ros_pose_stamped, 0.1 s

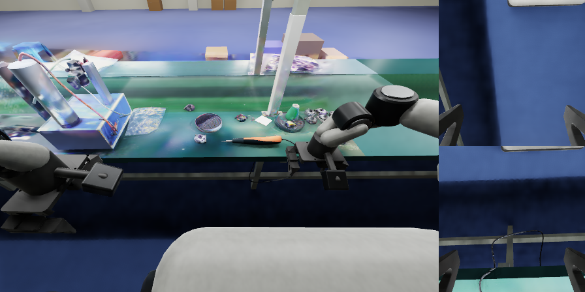R 351 -187 122, 0 -1 -100, 2 100 -1, 89. L 206 327 216, -1 -1 -100, -100 1 1, 89. Base. Camera 64 60 528, 69 1 -72, 1 -100 -1
right_pose: {position: {x: 0.3509, y: -0.1869, z: 0.1221}, orientation: {x: -0.008, y: -1.000, z: 0.007, w: 0.001}}
right_gripper: {position: 0.0894}
left_pose: {position: {x: 0.2057, y: 0.3271, z: 0.2158}, orientation: {x: 0.702, y: -0.712, z: 0.000, w: 0.005}}
left_gripper: {position: 0.0891}
base: {forward: 0.0000, left: 0.0000, turn_left: 0.000}

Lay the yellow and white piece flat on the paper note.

left_pose: {position: {x: 0.2057, y: 0.3273, z: 0.2158}, orientation: {x: 0.703, y: -0.712, z: 0.000, w: 0.005}}
base: {forward: 0.0099, left: 0.0022, turn_left: 0.000}
